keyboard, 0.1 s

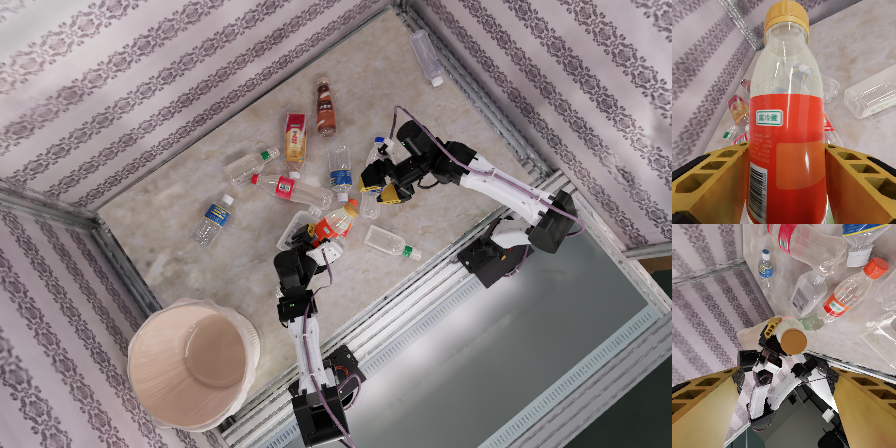R 88 1127 253, -77 50 -39, 59 79 -15, 79. L -39 1218 163, 36 49 79, 68 44 -58, 58. Camera 1368, 0 99 16, 100 0 0

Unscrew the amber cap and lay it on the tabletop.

L> x41
